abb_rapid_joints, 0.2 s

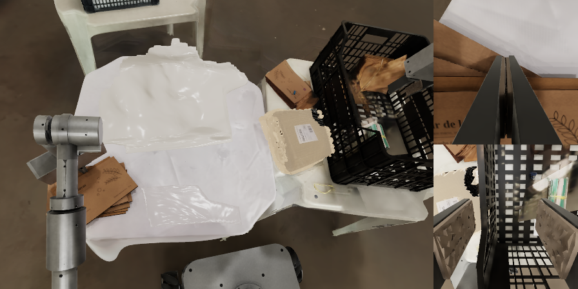R joints 45 37 -45 -97 123 58 56, 487 -378 308, 20 -5 -98, -22 -98 0, 47. L joints 63 106 -106 -94 3 107 -34, 472 507 32, 15 9 -98, 50 -87 0, 0. Camera 176 295 725, 41 -24 -88, -19 -96 18
T_ROB_R: MoveAbsJ [45.0,37.2,-45.4,-96.6,122.7,57.6,56.0], vmax, fine, tool0;
T_ROB_R: g_MoveTo 47.3;
T_ROB_L: MoveAbsJ [62.5,105.8,-106.3,-93.7,2.9,107.1,-33.9], vmax, fine, tool0;
T_ROB_L: g_MoveTo 0.0;

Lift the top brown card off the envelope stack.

T_ROB_R: g_MoveTo 47.4;
T_ROB_L: MoveAbsJ [63.1,106.4,-105.8,-94.7,3.5,107.4,-34.4], vmax, fine, tool0;
